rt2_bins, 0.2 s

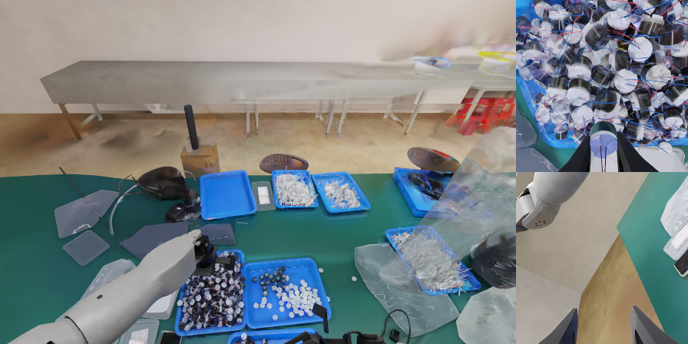R 318 -18 305, 0 100 1, 49 1 -87, 37. L 597 228 175, 17 -4 -99, -98 10 -17, 18. Base. Camera 155 60 991, 78 -1 -62, 0 -100 1

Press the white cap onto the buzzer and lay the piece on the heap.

0 128 128 128 128 128 128 147 129 127 128 128 128 128 218 128 128 128
